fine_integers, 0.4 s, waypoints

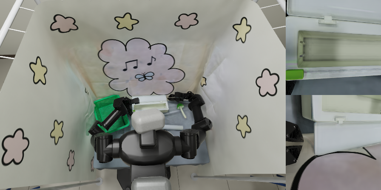R 538 -262 51, 32 62 -72, 94 -11 32, 5. L 434 88 11, 1 -34 -94, -100 -4 0, 89. Camera -134 39 1447, 45 -3 -89, -4 -100 1
53754,-26186,5112,-19165,-19327,-10439,472,43369,8830,1099,20754,-19930,3667,8916

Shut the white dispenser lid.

55732,-22474,3739,-19081,-19253,-10651,0,43370,8839,1100,20755,-19932,3668,6418
